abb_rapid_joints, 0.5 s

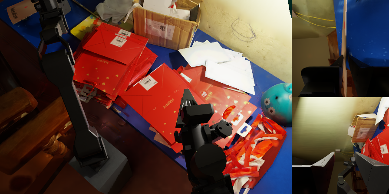R joints 59 65 41 22 14 90, 237 86 307, 70 71 -2, -2 -2 -100, 40. L joints 58 134 93 15 -17 83, 297 797 87, 21 88 -42, -12 -40 -91, 8. Camera -23 1 875, 32 26 -91, 63 -78 0
T_ROB_R: MoveAbsJ [58.9,64.7,41.0,22.4,13.6,90.5], vmax, fine, tool0;
T_ROB_R: g_MoveTo 40.3;
T_ROB_L: MoveAbsJ [57.8,134.4,93.3,15.1,-16.8,83.1], vmax, fine, tool0;
T_ROB_L: g_MoveTo 7.9;

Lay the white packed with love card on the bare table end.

T_ROB_R: g_MoveTo 40.4;
T_ROB_L: MoveAbsJ [57.8,136.4,95.0,11.5,-16.3,81.7], vmax, fine, tool0;
T_ROB_L: g_MoveTo 23.3;
